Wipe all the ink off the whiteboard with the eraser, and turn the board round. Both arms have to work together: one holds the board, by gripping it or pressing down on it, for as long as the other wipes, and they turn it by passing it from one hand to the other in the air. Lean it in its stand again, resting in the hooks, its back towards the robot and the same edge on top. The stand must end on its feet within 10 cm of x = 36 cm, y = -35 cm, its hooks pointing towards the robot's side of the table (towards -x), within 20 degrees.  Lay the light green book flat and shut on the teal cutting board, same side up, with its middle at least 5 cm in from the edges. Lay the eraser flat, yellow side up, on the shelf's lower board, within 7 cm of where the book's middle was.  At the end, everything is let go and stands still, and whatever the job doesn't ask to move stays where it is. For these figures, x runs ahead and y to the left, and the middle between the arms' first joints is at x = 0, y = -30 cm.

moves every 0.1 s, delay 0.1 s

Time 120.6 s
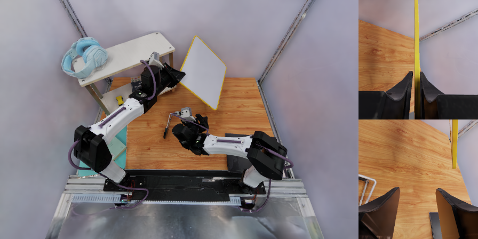C559 R526674354529518594583447484053 L504628390552510585556421474006

R489539474485502521500
R490540469484502520500
R488538465484503519494
R488536462484504519494
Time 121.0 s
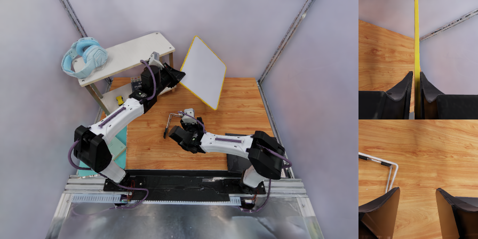C559 R522681348524535591593466488051 L504628390552510585556421474006

R488536462484506518494
R487537463484508517500
R489538466485509515500
R491537470486508513500
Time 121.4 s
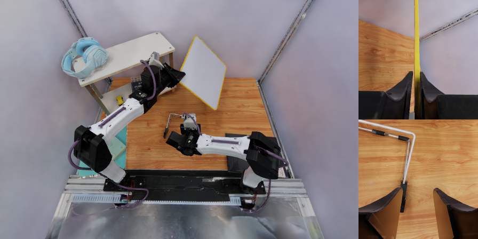C559 R517688341520549585598482487045 L504628390552510585556421474006

R495533474488508510500
R496528479490507508495
R497524482492506506495
R497521485493504504500
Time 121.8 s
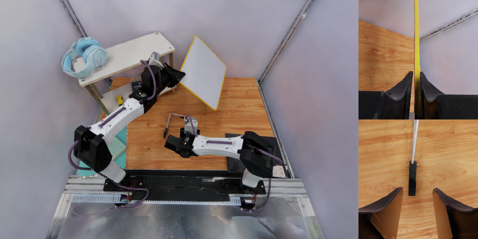C559 R514695336519560578598493481043 L504628390552510585556421474006

R498518486494503503500
R499517488495502501500
R500517488495502501500
R500517489496502500500
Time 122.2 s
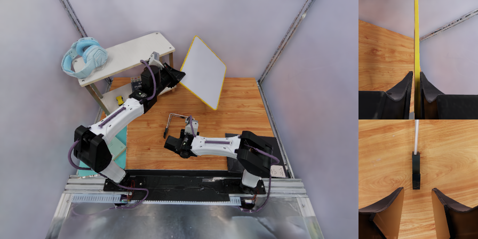C559 R513699334518565574597498478041 L504628390552510585556421474006

R500516489496502501500
R501514490497501500500
R501511491
R503510492
